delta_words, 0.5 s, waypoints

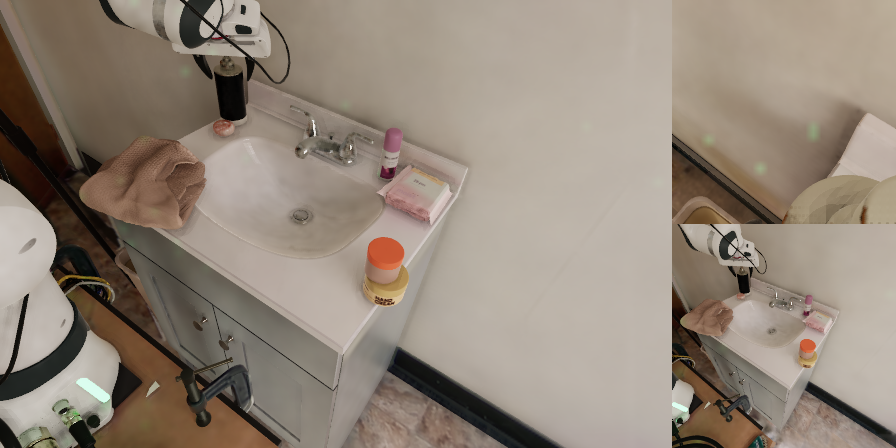R -220 415 908, -4 86 51, 100 0 7, 81. Camera 534, 5 70 71, 100 -7 0

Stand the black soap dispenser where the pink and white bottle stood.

R left 1 down 2 near 5 tipaway 0 open 1
